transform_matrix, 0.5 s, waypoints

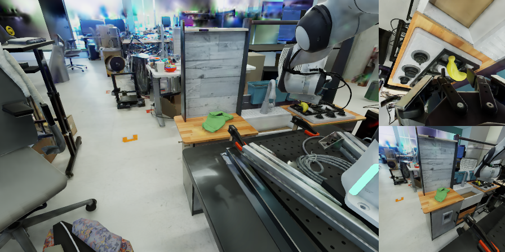R 670 -485 83, 33 -46 -82, 84 55 2, 45. Camera -139 415 497, 85 -22 -49, -25 -97 0
matrix: -0.441 0.835 0.328 0.670 0.696 0.549 -0.463 -0.485 -0.567 0.024 -0.824 0.083; gripper: 0.045

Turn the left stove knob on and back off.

matrix: -0.432 0.847 0.310 0.657 0.713 0.531 -0.457 -0.480 -0.552 0.024 -0.834 0.092
